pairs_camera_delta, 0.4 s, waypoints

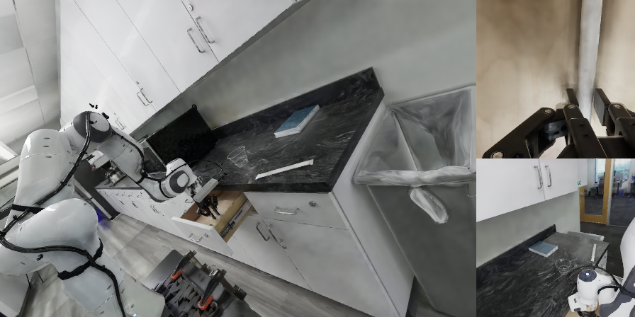R -114 286 1156, 54 79 30, -59 60 -54, 24. Camera 382, -53 -79 -30

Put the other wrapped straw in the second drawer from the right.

position x=-75 y=-118 z=-48 rotation rx=+0.1 ry=-0.1 rz=+0.2 grip=-1
